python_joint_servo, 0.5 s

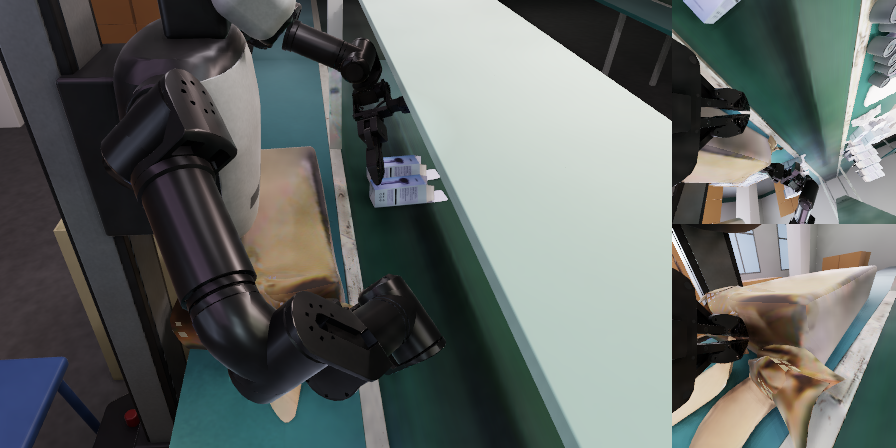R joints -46 -53 79 -103 -92 66 24, 133 -87 63, -56 63 -54, 32 -44 -84, 3. L joints -55 78 -71 -91 75 49 -55, 361 302 149, 1 -78 -62, -47 -55 69, 3. Camera 181 -809 818, 6 81 -58, 100 -7 0
right.servo_j([-0.811, -0.933, 1.385, -1.795, -1.599, 1.158, 0.421])
right.gripper.move(0.003)
left.servo_j([-0.962, 1.367, -1.243, -1.585, 1.303, 0.855, -0.956])
left.gripper.move(0.003)

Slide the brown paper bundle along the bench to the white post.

right.servo_j([-0.788, -0.906, 1.367, -1.822, -1.643, 1.133, 0.395])
right.gripper.move(0.004)
